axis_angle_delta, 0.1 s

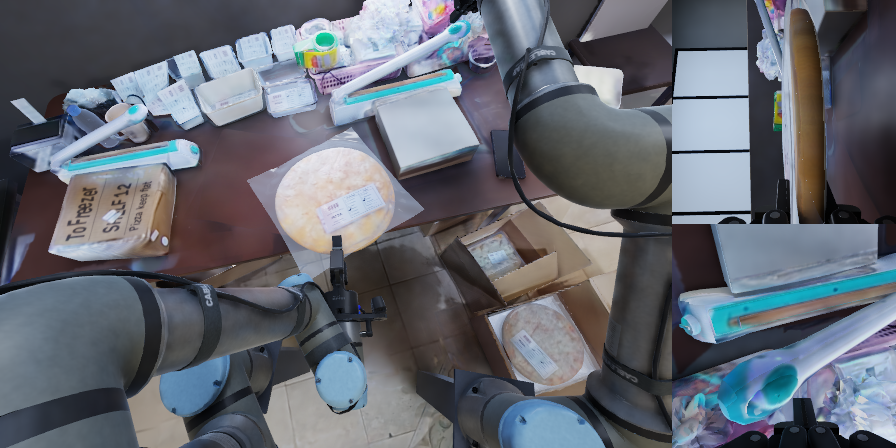R 889 -123 251, 20 43 -88, -29 88 37, 0. L 298 91 121, 98 21 -1, -2 0 -100, 20. Camera 82 0 759, 38 15 -92, 16 -98 -9

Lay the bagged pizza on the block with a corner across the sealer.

right position: 0.0 0.1 -0.3; rotation: -0.40 0.90 0.20 0.1
left position: 0.0 0.0 0.0; rotation: -0.10 -0.18 0.98 0.1; gripper: 0.0
